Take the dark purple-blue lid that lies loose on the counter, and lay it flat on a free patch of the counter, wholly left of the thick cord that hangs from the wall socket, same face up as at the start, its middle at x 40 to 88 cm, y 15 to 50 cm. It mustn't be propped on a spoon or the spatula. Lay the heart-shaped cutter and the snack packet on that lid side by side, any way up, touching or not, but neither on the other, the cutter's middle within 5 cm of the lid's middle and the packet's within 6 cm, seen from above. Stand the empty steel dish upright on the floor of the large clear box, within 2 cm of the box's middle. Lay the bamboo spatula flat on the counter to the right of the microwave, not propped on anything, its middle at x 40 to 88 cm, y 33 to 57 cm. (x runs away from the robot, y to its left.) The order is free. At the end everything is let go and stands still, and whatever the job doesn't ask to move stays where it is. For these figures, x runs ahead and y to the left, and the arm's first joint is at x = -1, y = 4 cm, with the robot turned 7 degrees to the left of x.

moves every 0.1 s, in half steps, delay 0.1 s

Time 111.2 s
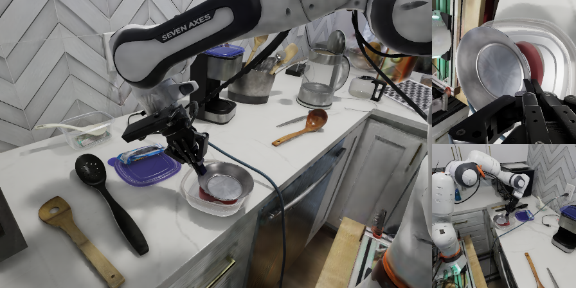C532 R501600380551583477424556533004e568502351

R537438562
R549454579500494500498
R555466589499492497498
R559476594499490497498
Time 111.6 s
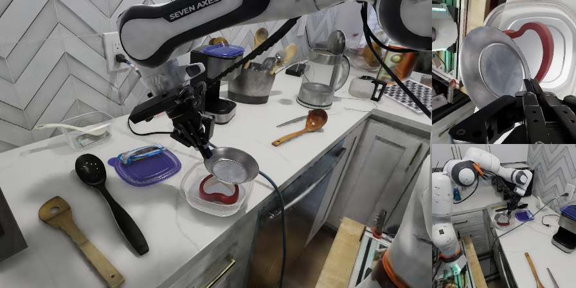C532 R505592387551583478424555533003e570501351

R546484571499492497498
R545486570501492498498
R547486574501490498498
R552486586501488498498
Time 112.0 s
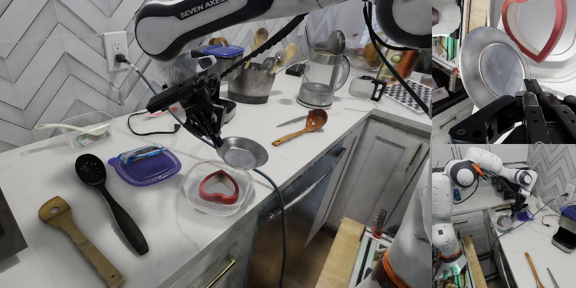C532 R512591398552583478424556532003e572501353

R543486570500490500498
R545490573498492499498
R545494578499492497498
R551498588499490497498
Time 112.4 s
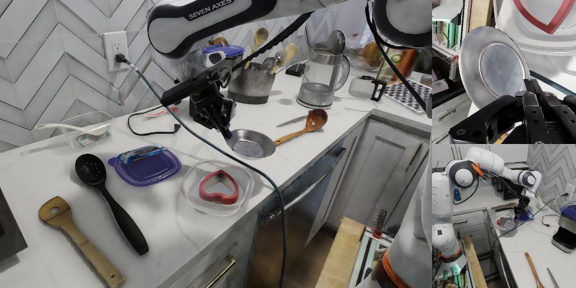C532 R518590407553582479423557530003e573501355

R539500572501490498498
R538514574501490498498
R537528576501490498498
R539542586501488498498
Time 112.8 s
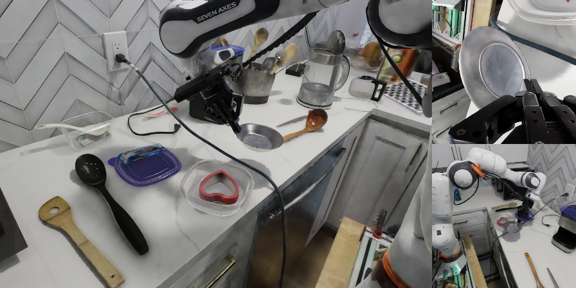C532 R525591416555581479424558528003e573501357

R528538571500490500498
R521552560502490501498
R514560548502490501498
R510562541502490501498
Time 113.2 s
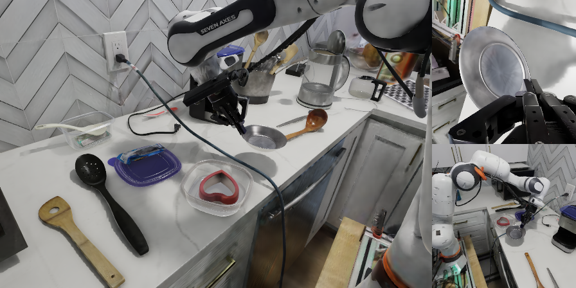C532 R529596423556580479424559526003e572503360

R509552534502490501498
R510548528502492501498
R508540524504492502498
R507536522504492502498
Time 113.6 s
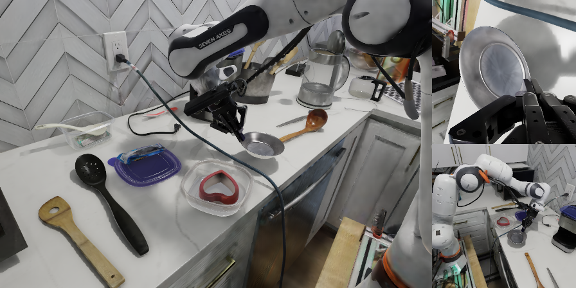C532 R529604425557580480424560525003e570505363

R508530520504492502498
R508528520504492502498
R508526520504494502498
R508526520504494502498
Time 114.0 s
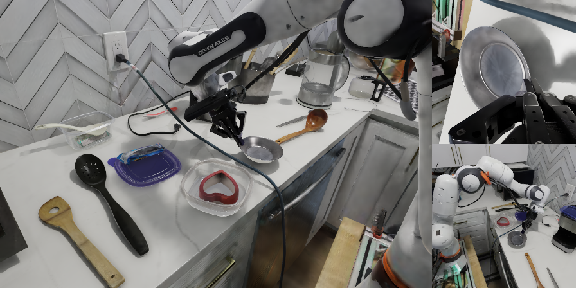C532 R529608426557580480424560524003e569506363

R509520518504494502498
R509520518504494502498
R507520517504494502498
R506516519505494503498
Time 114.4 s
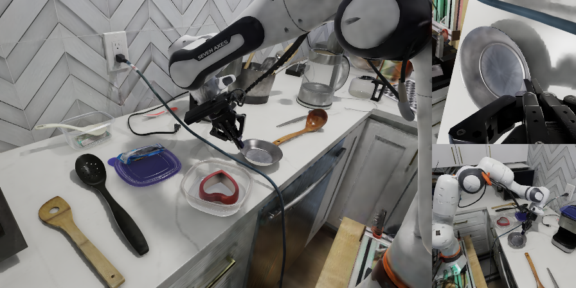C532 R529610426557580480424560524003e568507364

R506512519505494503498
R507508517505494503498
R509506518504494502498
R509506518504494502498
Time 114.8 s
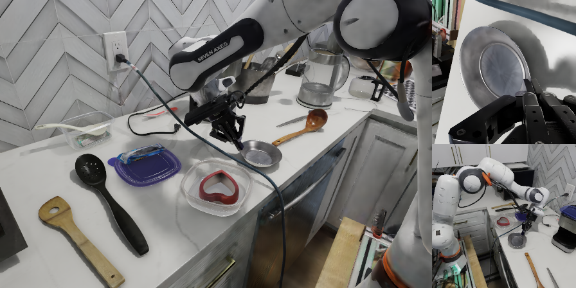C532 R529611426557580480424560524003e568507364

R509504514
R506502510
R503500504
hold
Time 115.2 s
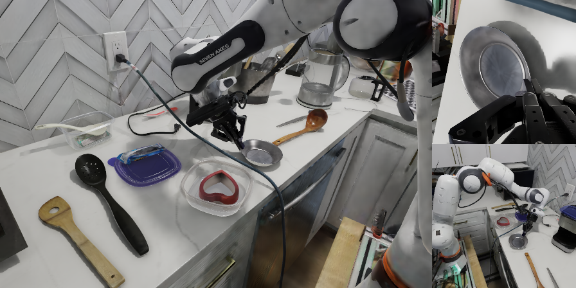C532 R530612428557580482423560523003e568507364

hold
hold
hold
hold
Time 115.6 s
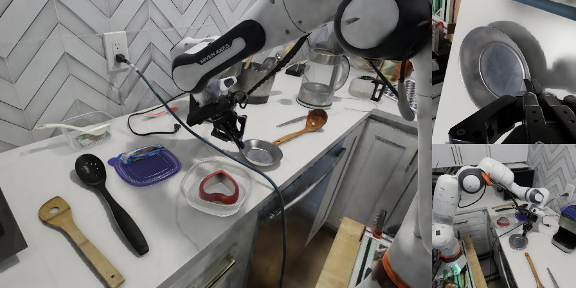C532 R530612428557581483423559523003e569507364

hold
hold
hold
R499500497500502500518
R498500499500502500518
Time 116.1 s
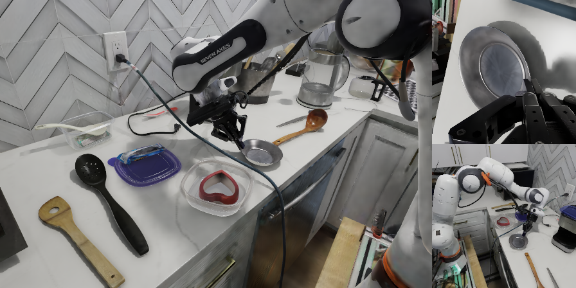C532 R530612428556581483423559523005e569507364

R499498497500502500515
R498496499500502500505
R485476503501498503500
R469458507500496504500
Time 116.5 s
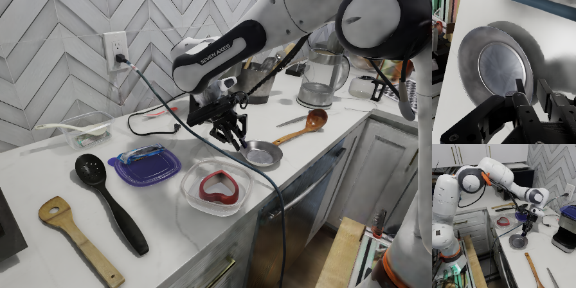C532 R530612428556581483422559523021e569506364

R457438496499486515500
R450424483497476523500
R458424456496468529505
R463432433496466534505
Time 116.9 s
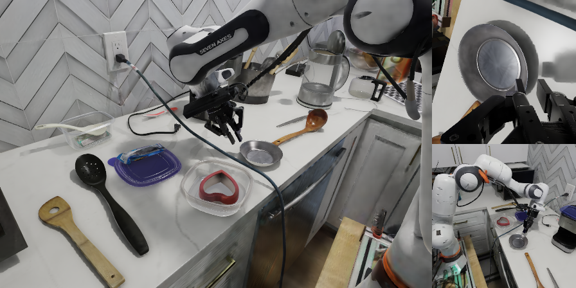C532 R525605429552585488417553517021e571504361

R476446411495464536507
R485458398492464537500
R494468391492464537506
R499474389494464537500
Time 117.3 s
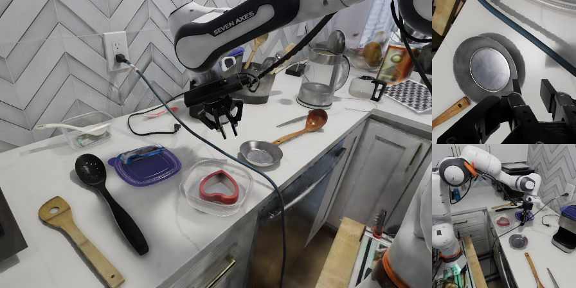C532 R519597419539592496408539500030e581496351

R503476391494464537500
R504478389494462537500
R504478396495464536500
R504480405497468532500
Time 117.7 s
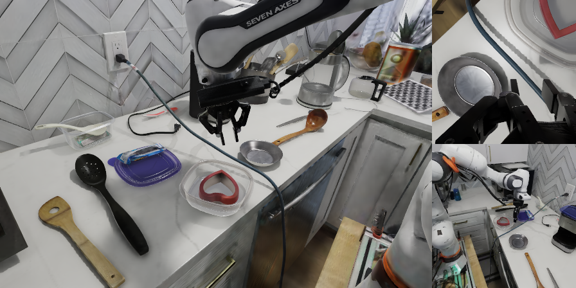C532 R518594405523597499404523481033e595490340

R504482419497474528500
R503486443497484519500
R501488455496486516500
R495490461497488514500
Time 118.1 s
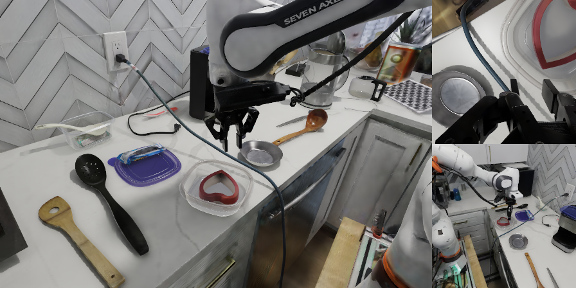C532 R519592395511599501406511469033e607489332

R492492464497488514500
R492490467496490512500
R494490468496492512500
R492488471496492512500
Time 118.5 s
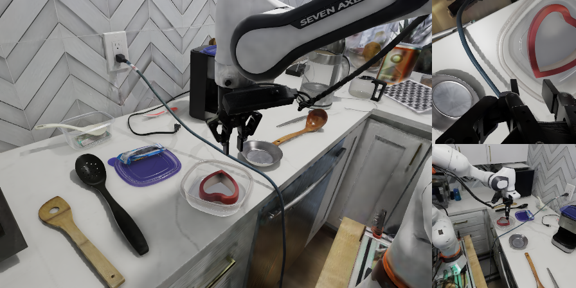C532 R519591391506600501407506464033e612489329

R492488471497492510500
R491488473497492510500
R493490478498494508500
R492492485497498505500
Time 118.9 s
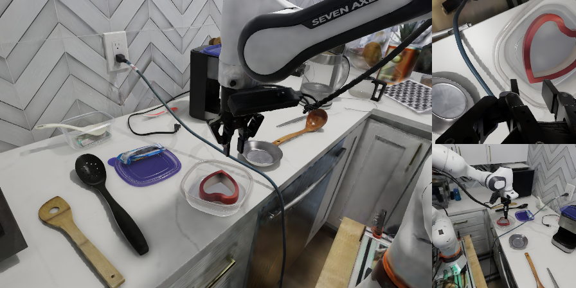C532 R519590388503600501408503460033e615489327

R492492489
R491494491
R490494493
R490494493
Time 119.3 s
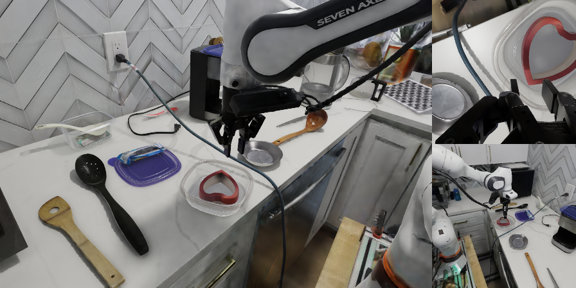C532 R519590387502600501409502459033e616489326

R491494495
R495494497
R496494500
R496496503
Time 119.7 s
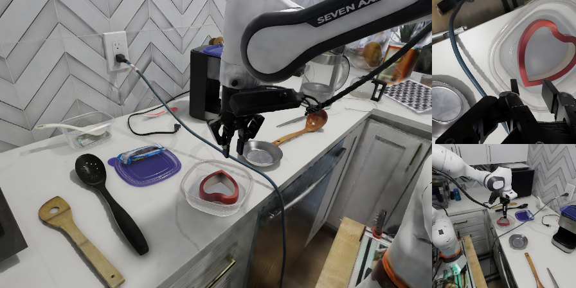C532 R518590386500600500409500459033e616489326

R498496504
R500498504
R502500505
R502500505
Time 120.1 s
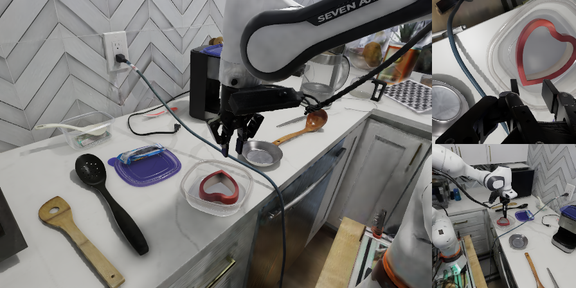C532 R518589386500600500409500459033e616489326

hold
hold
hold
hold
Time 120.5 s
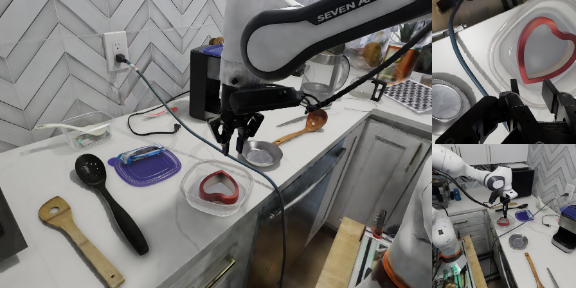C532 R518589386500600500409500459033e616489326

R509520482
R518538466498498499500
R520564465
R517578473
R512578481503498504500
R506558488
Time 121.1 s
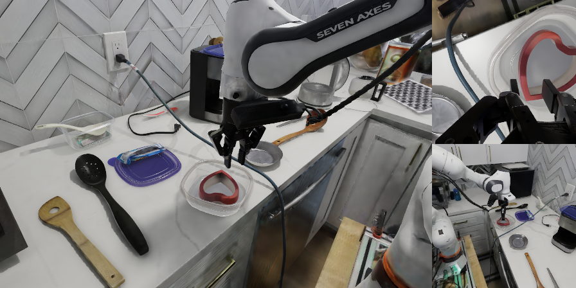C532 R520597382502600499409501458033e616489325

R502550492
R500542496
R499540497
R500536496
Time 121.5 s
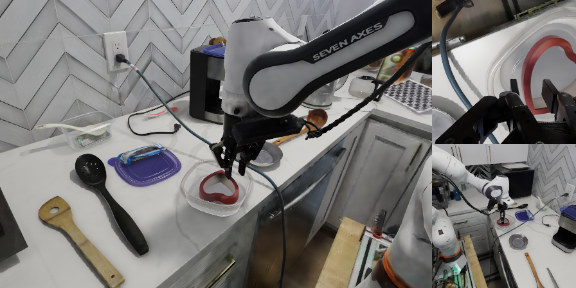C532 R521603382501600499409501458033e614489326

R500532496
R500528496
R497526496
R497522496
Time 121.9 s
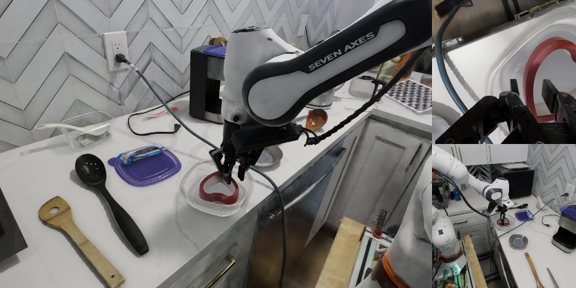C532 R521607382501600499409501458033e612489327

R498522495
R500522496
R500518496
R500514496
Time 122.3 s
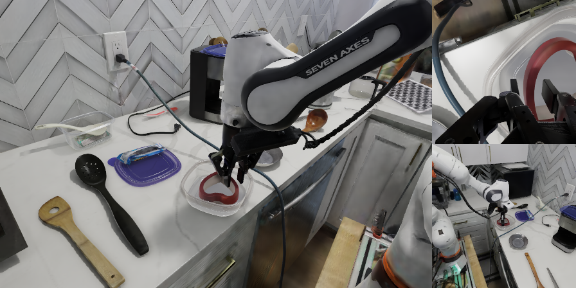C532 R521609382501600499409501458033e611489328

R500510496
R500508496
R500506496
R500504496
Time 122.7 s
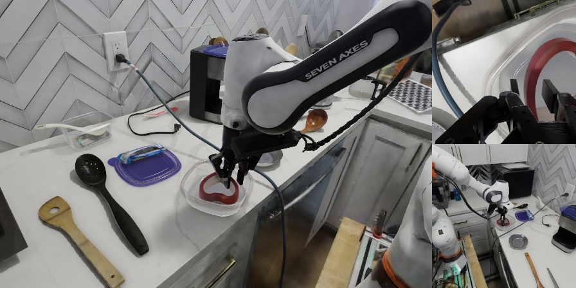C532 R520611382501600500409500458033e611489328

R500500496
R500498496
R499496497
R501496498
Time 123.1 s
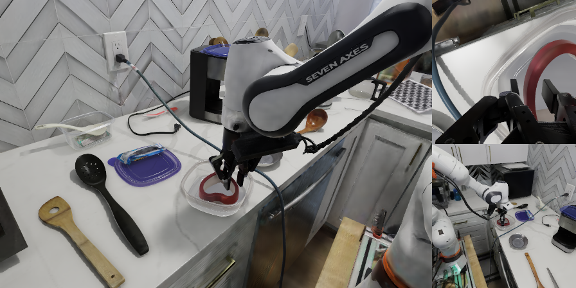C532 R520611381500600500409500458033e611489328

R500496500
R502496501
hold
hold
hold
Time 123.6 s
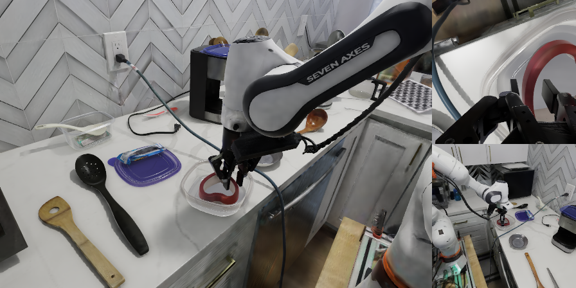C532 R520611381500600500409500458033e611489328

hold
hold
hold
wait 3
R500500500500498500468
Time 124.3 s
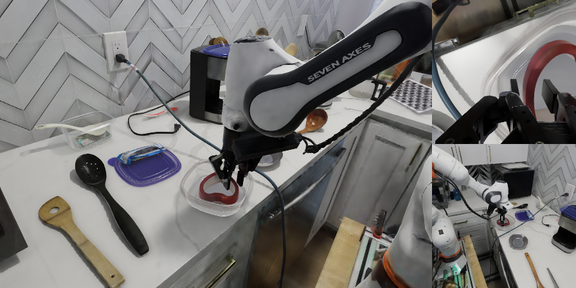C532 R520611381500600500409500458033e612489328

R500500500501500498468
R502500501501500498472
R502500501501500498482
R502500501501500498489
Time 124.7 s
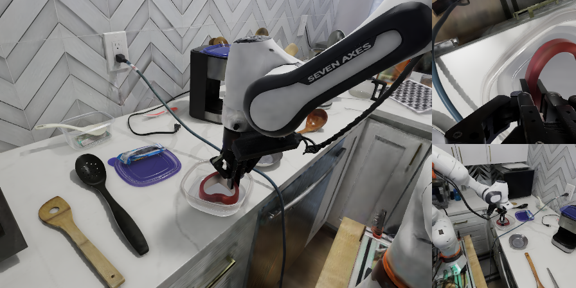C532 R520611381500600500409500458012e612489328

R502500501500500500489
R502500501500500500489
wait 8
R502472501
R502446501
R490408506501502498490
R477380513500506500490
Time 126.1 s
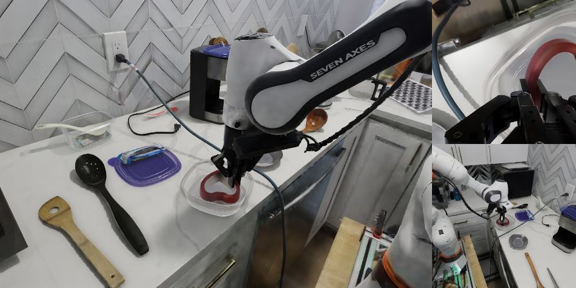C532 R521608381500600500409500458012e613489327

R452390527500510500490
R433414537498512499490
R419442543499512497490
R434472536497510496490
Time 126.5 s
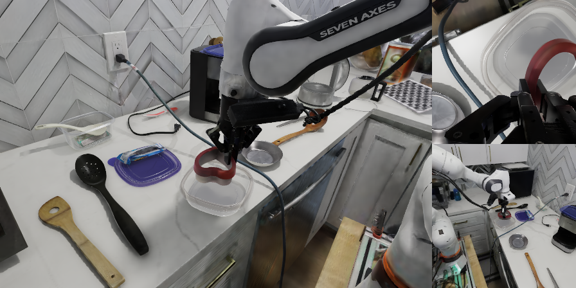C532 R516592384498600501408499462012e616489326

R424490542497510494490
R417500547497510494490
R404500554497512494490
R422502543497508494490
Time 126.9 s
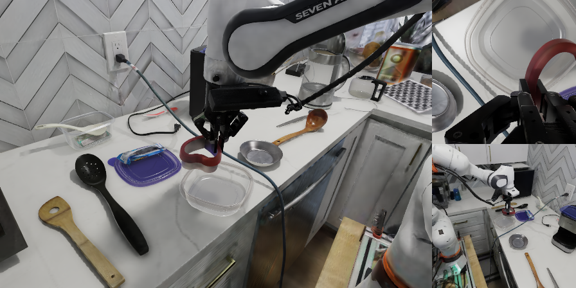C532 R507589388498600501406498467012e609489330

R416506544497508494490
R411510546497510494490
R402510550497512496490
R418510541496508495490
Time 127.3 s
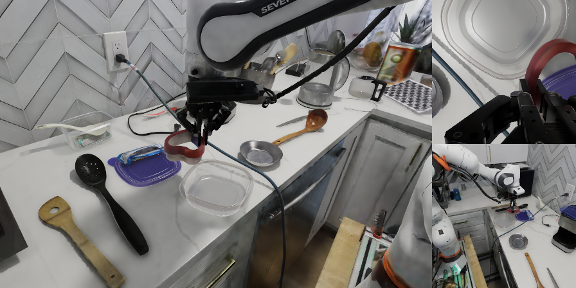C532 R498588394498600501404499472012e599489336

R416522540496508495490
R413530542496510495490
R404536547497512496490
R421532535497508496490
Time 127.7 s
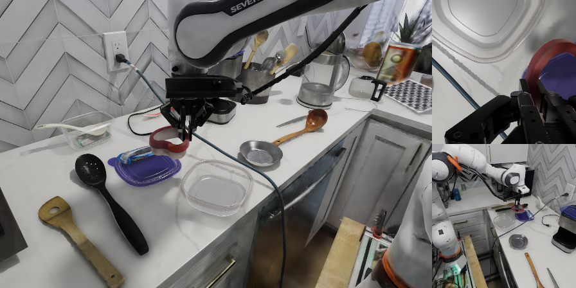C532 R488590400498600501403499476012e590492341

R431550529496508495490
R444562521496508495490
R452566518497508496490
R459556515
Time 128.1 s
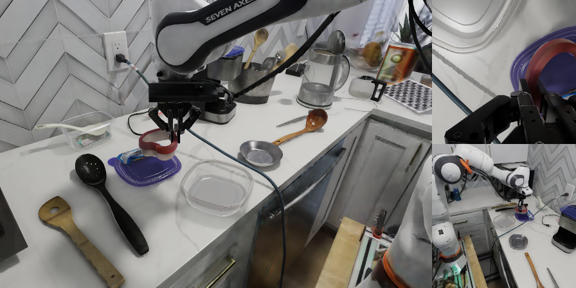C532 R481595404500600501402500481012e581495346

R463552510
R467546508
R470544505
R471540503
